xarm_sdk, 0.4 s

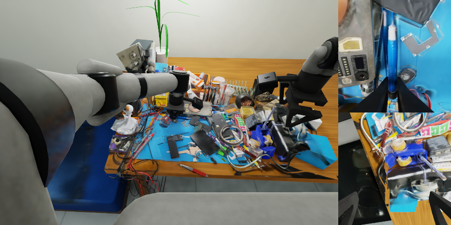R 391 -268 219, 0 0 -100, 97 -26 0, 89. L 560 43 18, 0 6 -100, -100 9 1, 11. Base. Camera 65 62 561, 69 0 -72, 0 -100 0
right.set_servo_cartesian([390.8, -268.0, 219.5, 179.8, 0.0, 75.0])
right.set_gripper_position(839)
left.set_servo_cartesian([560.5, 43.4, 17.9, 179.4, 3.7, -95.2])
left.set_gripper_position(102)
base.move(0.0, 0.0, 0.0)

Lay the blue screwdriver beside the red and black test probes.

right.set_servo_cartesian([391.0, -268.0, 219.6, 179.7, -0.1, 75.0])
left.set_servo_cartesian([565.5, 63.8, 30.3, 179.4, 9.5, -95.9])
left.set_gripper_position(0)
